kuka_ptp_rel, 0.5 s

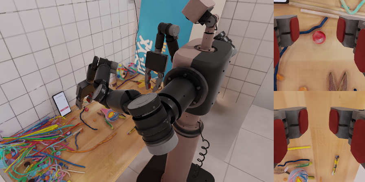R joints -47 116 -130 109 32 -145 -13, 336 -166 116, 1 18 -98, -100 8 1, 40. L joints -148 -109 147 -43 -18 74 -53, 655 178 60, 46 -3 -89, -4 -100 1, 66. Camera -169 702 788, 49 -67 -56, -81 -59 0

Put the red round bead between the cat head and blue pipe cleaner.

R: GRIP(39.6)
L: PTP_REL {A1 -0.90, A2 -1.47, A3 -0.24, A4 2.70, A5 0.40, A6 -0.22, A7 -0.55}
